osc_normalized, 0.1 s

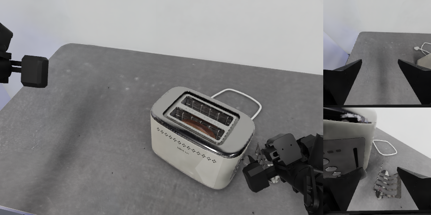R 363 -278 98, 78 31 -54, 51 -82 27, 84. L 352 317 282, 77 3 -64, 3 -100 -1, 86. Camera -31 -80 630, 68 13 -72, 19 -98 0

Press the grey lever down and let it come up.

[0.003, 0.001, 0.030, 0.001, -0.004, 0.000, -0.95, 0.000, 0.000, 0.000, 0.000, 0.000, 0.000, -1.00]
